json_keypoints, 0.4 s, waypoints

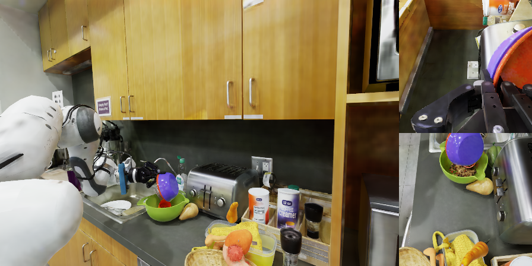R 644 170 216, 31 -95 6, 1 -6 -100, 7. Camera -91 -391 489, 89 44 -9, 44 -90 -3
{"arm": {"points": [606.6, 283.7, 209.0, 644.1, 170.8, 229.2, 644.5, 169.3, 202.6]}}

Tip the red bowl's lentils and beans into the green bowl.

{"arm": {"points": [634.7, 255.4, 248.4, 651.3, 136.8, 235.9, 650.8, 140.4, 216.2]}}
